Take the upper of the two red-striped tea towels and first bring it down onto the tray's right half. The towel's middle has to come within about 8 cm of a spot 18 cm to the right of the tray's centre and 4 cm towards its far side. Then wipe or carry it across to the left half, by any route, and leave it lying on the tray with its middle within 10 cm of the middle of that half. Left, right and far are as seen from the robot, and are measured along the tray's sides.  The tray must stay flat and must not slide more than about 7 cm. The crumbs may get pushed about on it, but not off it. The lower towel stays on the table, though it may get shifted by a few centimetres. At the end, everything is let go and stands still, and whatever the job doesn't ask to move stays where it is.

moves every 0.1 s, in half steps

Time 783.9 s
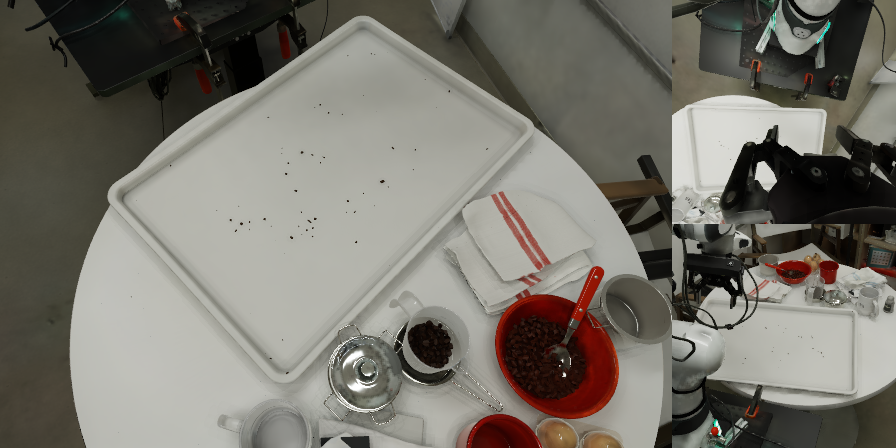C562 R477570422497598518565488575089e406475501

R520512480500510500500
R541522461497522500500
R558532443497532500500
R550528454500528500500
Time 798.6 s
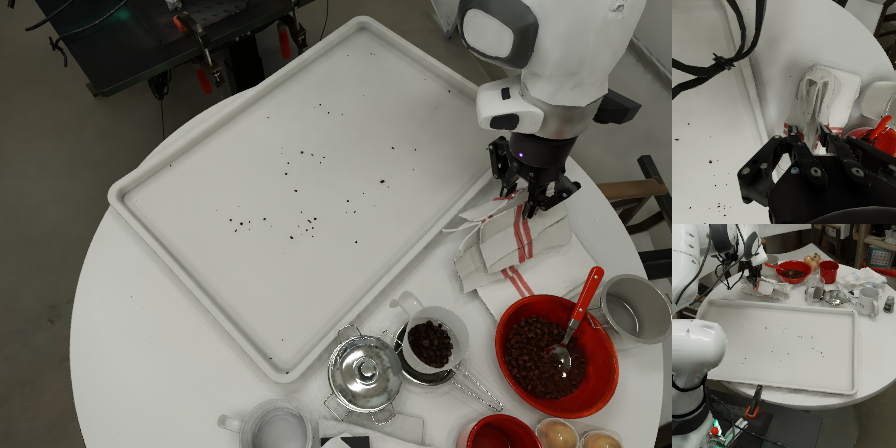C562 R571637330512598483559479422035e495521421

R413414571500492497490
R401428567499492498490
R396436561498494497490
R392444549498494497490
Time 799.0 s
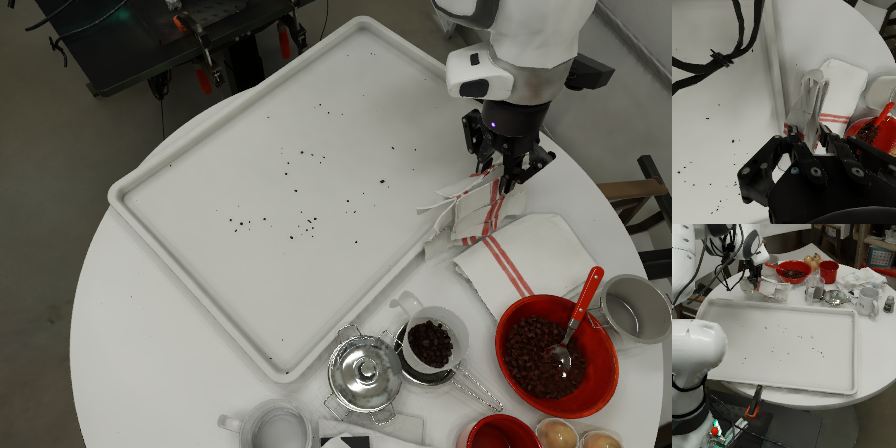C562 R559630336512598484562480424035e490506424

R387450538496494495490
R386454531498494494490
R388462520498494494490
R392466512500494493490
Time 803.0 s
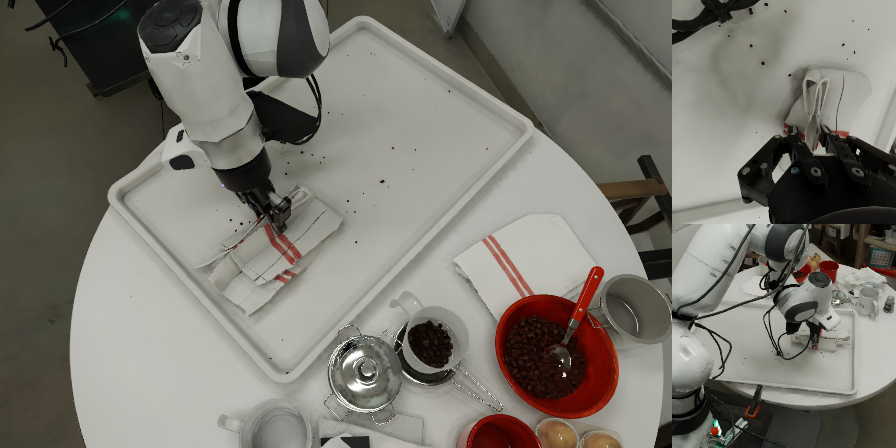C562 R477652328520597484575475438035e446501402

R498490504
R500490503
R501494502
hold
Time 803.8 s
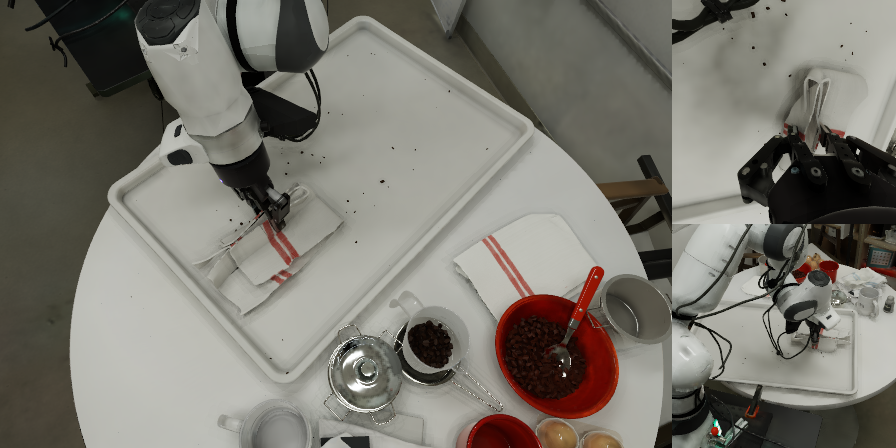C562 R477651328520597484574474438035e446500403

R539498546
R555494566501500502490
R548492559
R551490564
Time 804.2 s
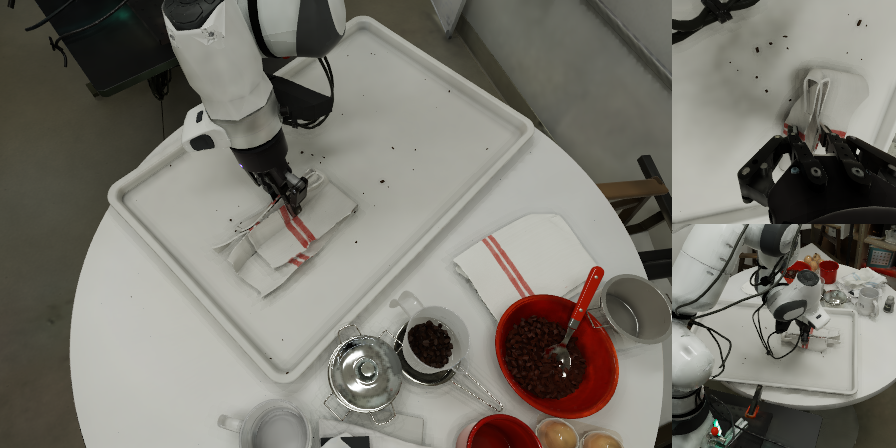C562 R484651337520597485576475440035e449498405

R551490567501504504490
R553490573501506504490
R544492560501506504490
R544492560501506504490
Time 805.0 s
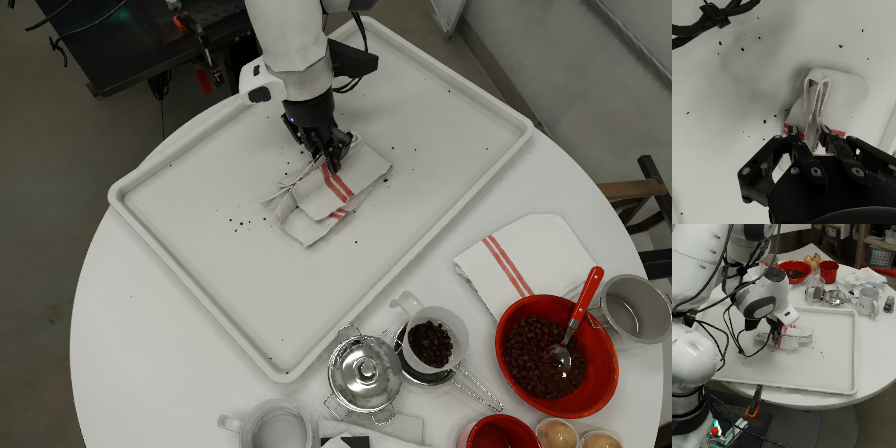C562 R499650357518597487576478439035e461494412

R542494558500506503490
R550494565501506504490
R543494553500506503490
R547494555498504504490
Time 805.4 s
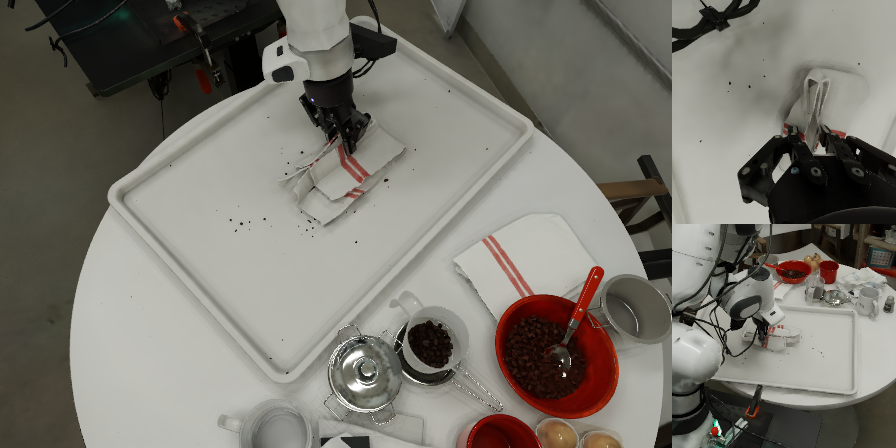C562 R505651366517598488577479439035e466493415

R547494557498506504490
R551496564500506503490
R544494550500506503490
R545496551
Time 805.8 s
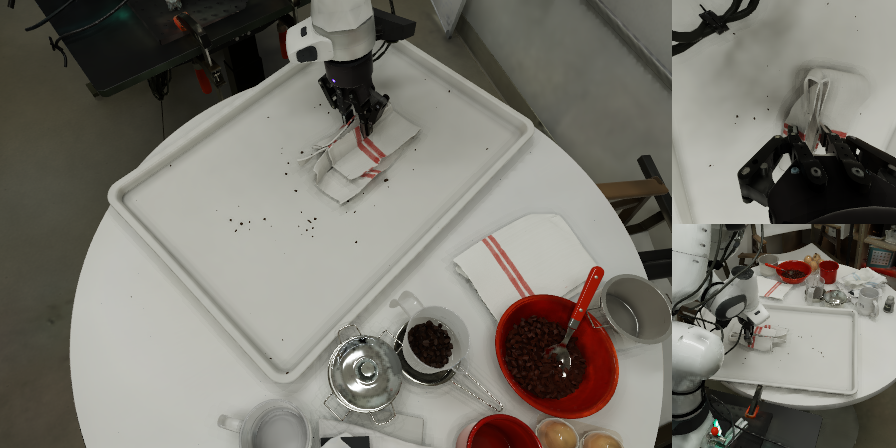C562 R514651377516598489577481439034e473492421

R546496553500506503490
R550498558500506503490
R545498549498504504490
R545498544
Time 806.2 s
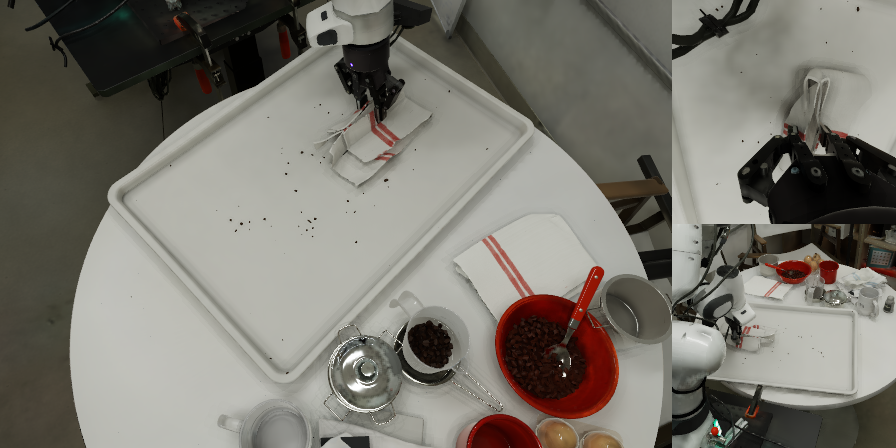C562 R520651386515598490577482439034e479492427

R539498536
R534500530498506501490
R529500523498506501490
R525500517498506501490
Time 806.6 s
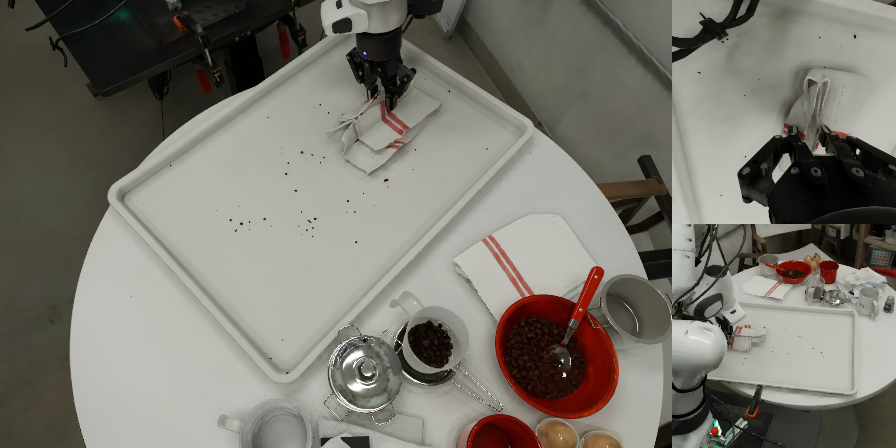C562 R525651392514598490577483439034e483492432

R521500512
R520500510
R520502507
R520502507
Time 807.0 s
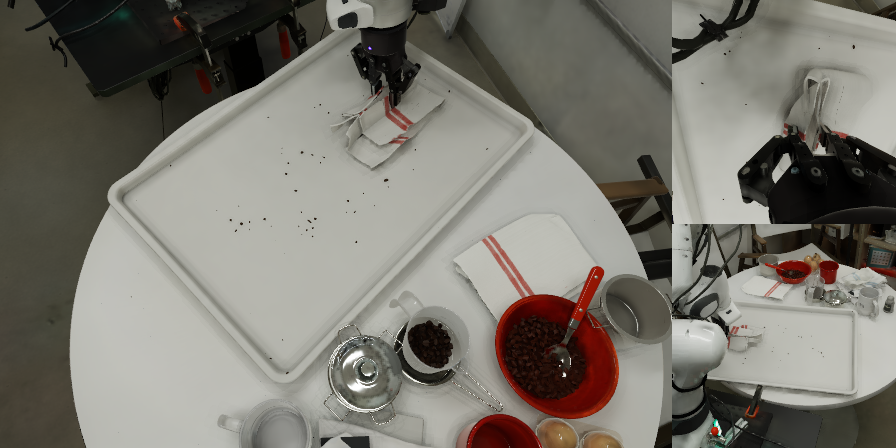C562 R527651395514598489577483439034e485492434

R521502509
R519502506
R516502501
R513502498
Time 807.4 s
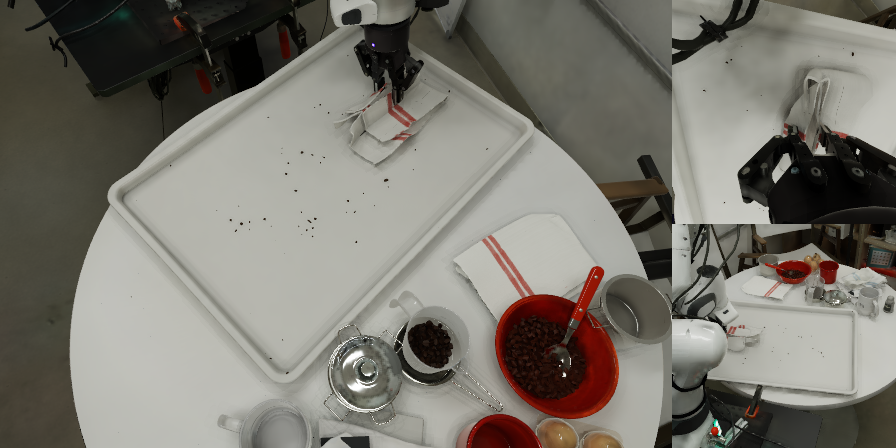C562 R528651397514598489577483439034e486492435

R511502495
R510502493
R510502493
R511502495
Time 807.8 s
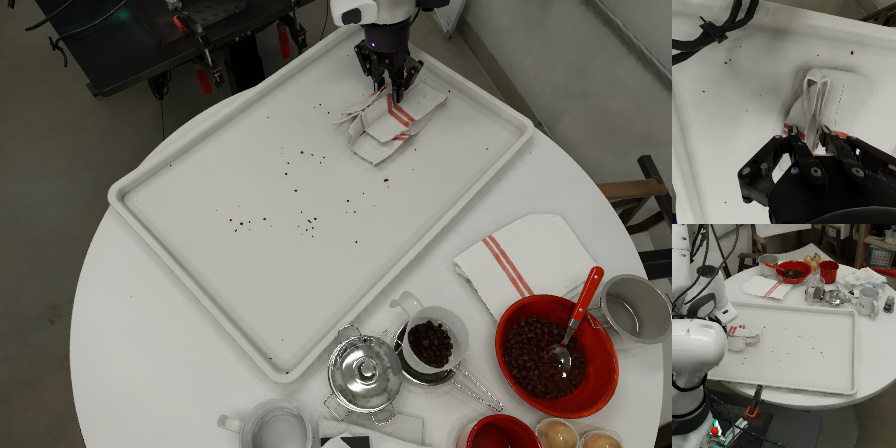C562 R528651396513598489576483438034e487492436

R511502495
R509504496
R505506496
R502506499
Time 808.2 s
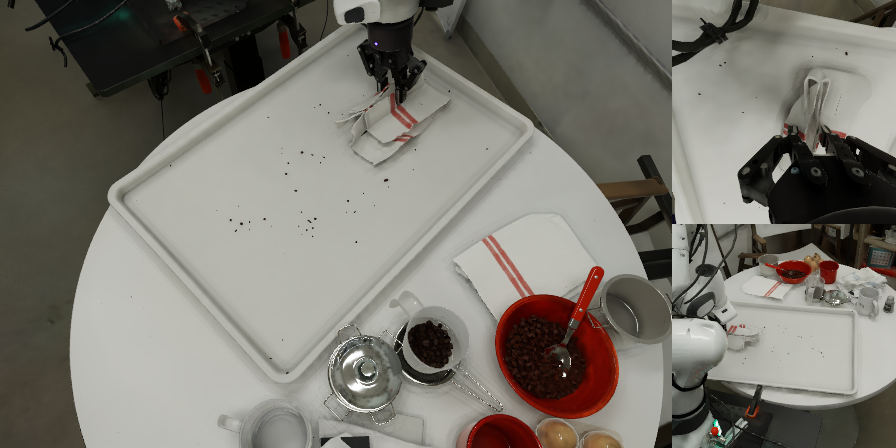C562 R529651396514598488576482437034e487492437

R500508500
R500508500
R500506500
hold
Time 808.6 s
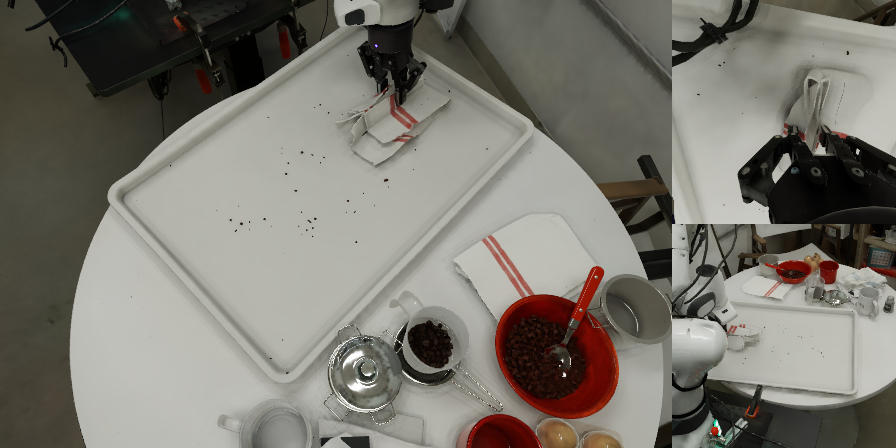C562 R529652396513598488576482437034e487493436

hold
hold
hold
hold
R500496500501500502540
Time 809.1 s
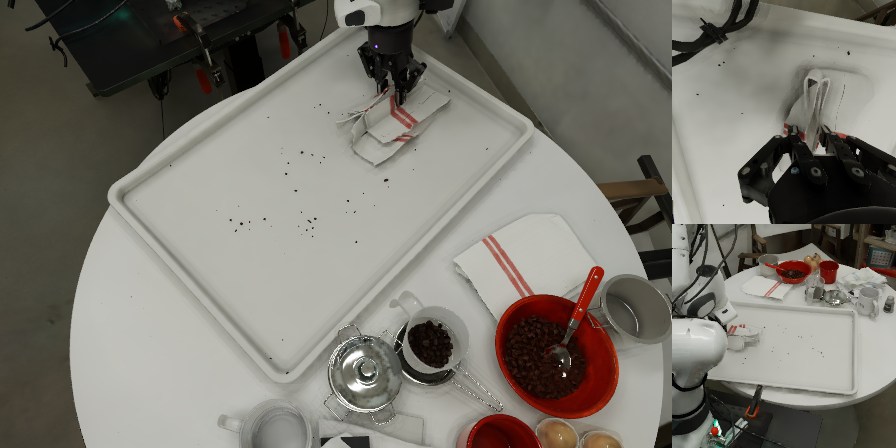C562 R529652396513598488576482437034e488493436

R500492500501500502540
R497466502500500500540
R496440508500500500540
R490394517499500498537
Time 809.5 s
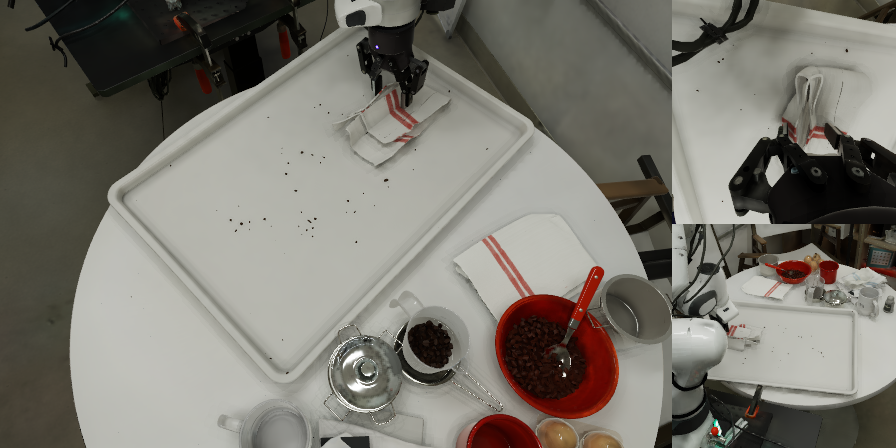C562 R529650394512599489576483437066e487491439

R484354526500500497527
R482372533500500497518
R483408537503502498509
R479450535
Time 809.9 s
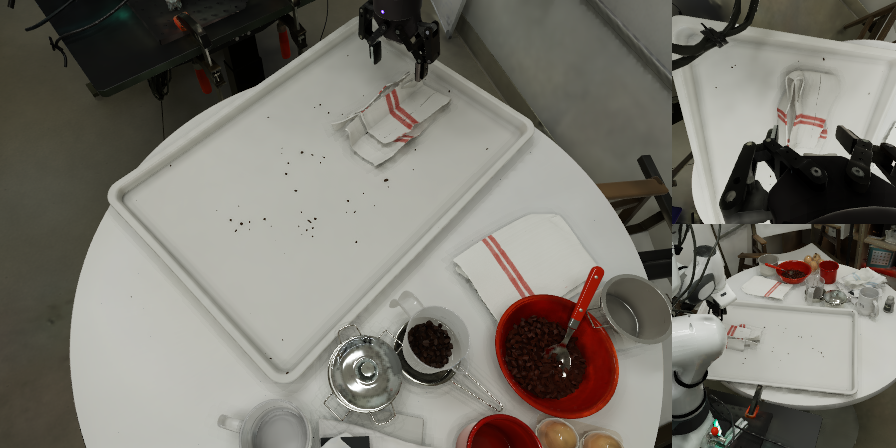C562 R530634395513598489576482438089e481481450

R478478524
R482490516
R487492512
R494490512
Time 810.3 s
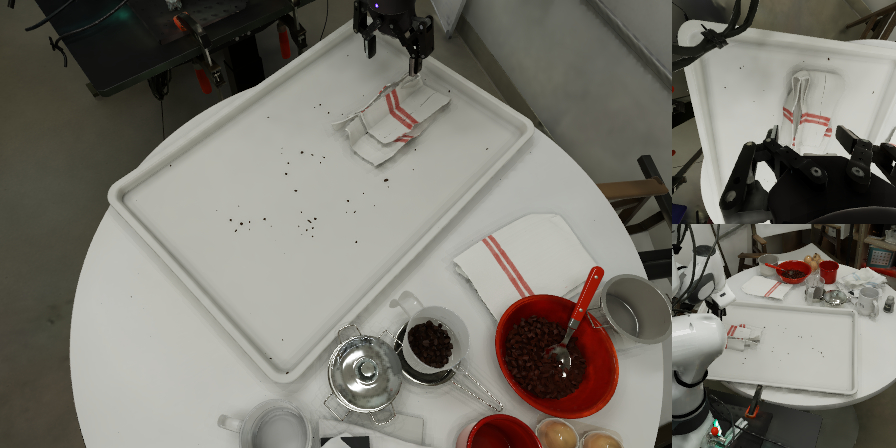C562 R527634397512599489576484437089e479479451

R499488508
R501490504
R500492500
hold
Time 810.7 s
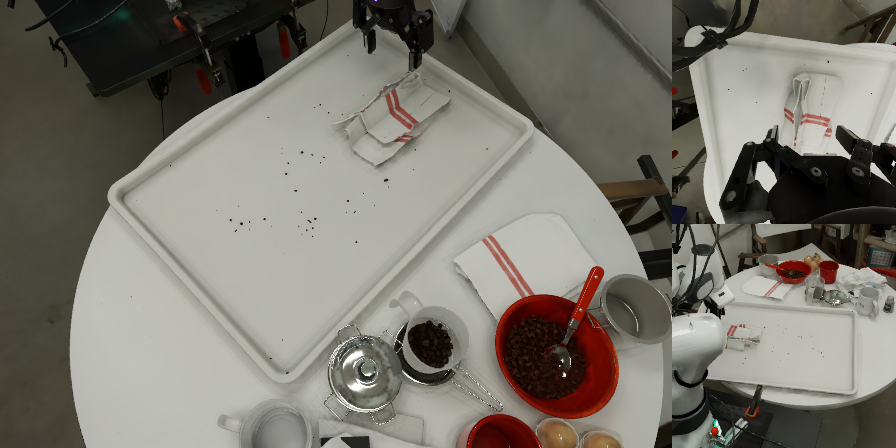C562 R527632398513599489576483437089e478478452

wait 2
R502504499
R502504499
R502504499
R502504499
R502504499
R502504499
R502504499
R502504499
R502504499
R502504499
R502504499
R502502499
R503502498
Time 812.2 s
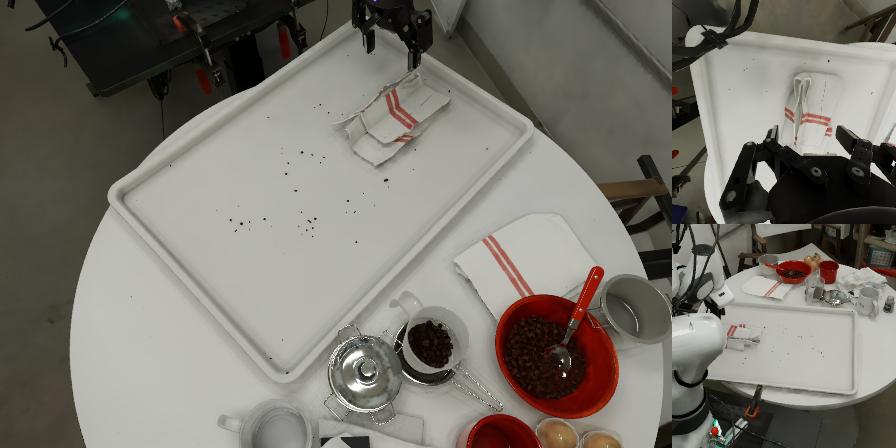C562 R527632398513599489576483437089e478478452

R503500498
R503500498
R503500498
R503500498
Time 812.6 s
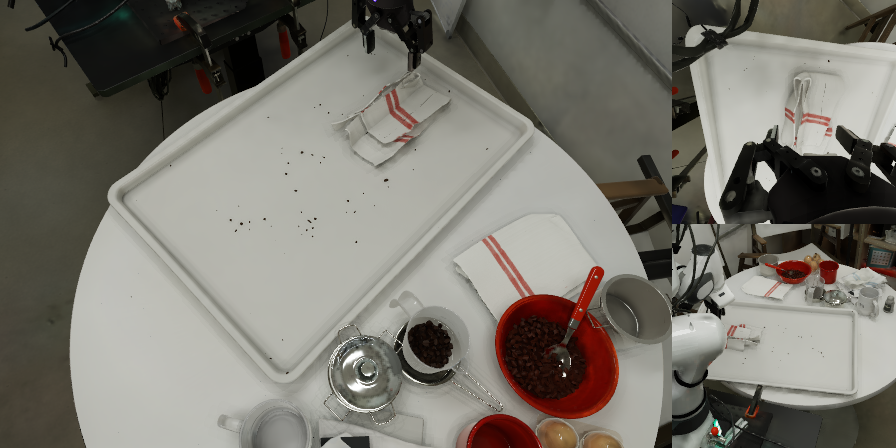C562 R527632398513599489576483437089e478478452

R503500498
hold
hold
hold
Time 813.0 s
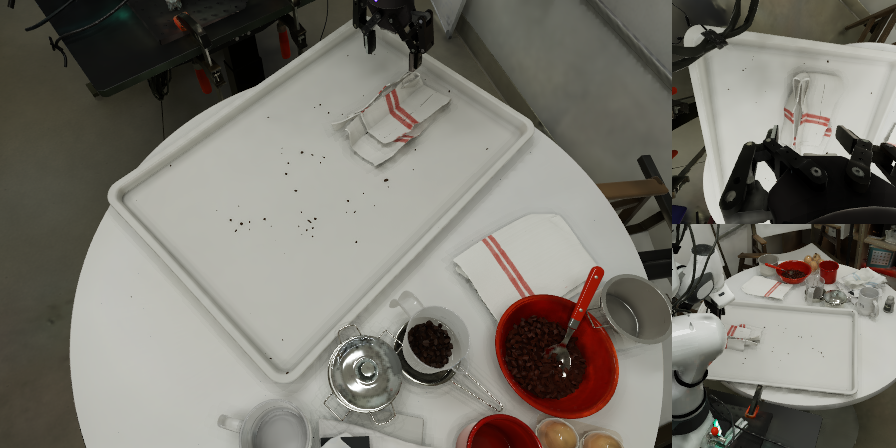C562 R527632398513599489576483437089e478478452

hold
hold
hold
hold
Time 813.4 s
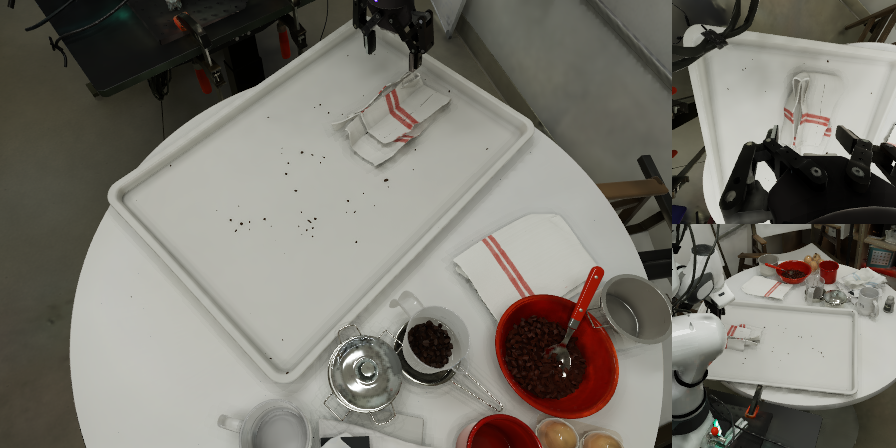C562 R527633398513599489576483437089e478478452

done
